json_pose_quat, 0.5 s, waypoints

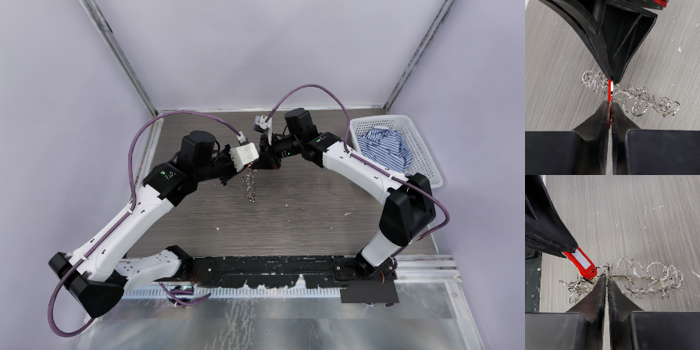R 284 55 227, -1 93 -37, 96 -9 -26, 3. L 257 88 261, 49 -69 -53, -87 -37 -31, 3. Camera -112 15 856, 49 2 -87, 0 -100 -3
{"right": {"position": [0.284, 0.055, 0.227], "rotation": [0.453, -0.657, -0.501, -0.334], "gripper": 0.003}, "left": {"position": [0.257, 0.088, 0.261], "rotation": [0.137, 0.687, -0.543, 0.463], "gripper": 0.003}}

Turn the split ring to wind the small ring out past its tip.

{"right": {"position": [0.284, 0.055, 0.224], "rotation": [0.566, -0.665, -0.389, -0.294], "gripper": 0.000}, "left": {"position": [0.262, 0.094, 0.269], "rotation": [0.137, 0.740, -0.543, 0.373], "gripper": 0.000}}
